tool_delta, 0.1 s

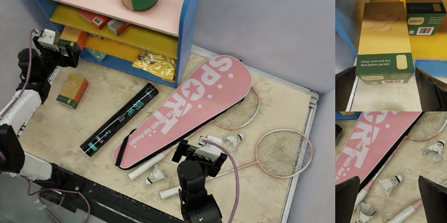R 97 798 122, 23 50 83, 95 8 -31, 86. L -389 856 527, 27 25 93, 96 0 -28, 86. Camera 1047, 0 95 30, 100 0 0

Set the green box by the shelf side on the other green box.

R500500500500500500500 L497500509500496500499
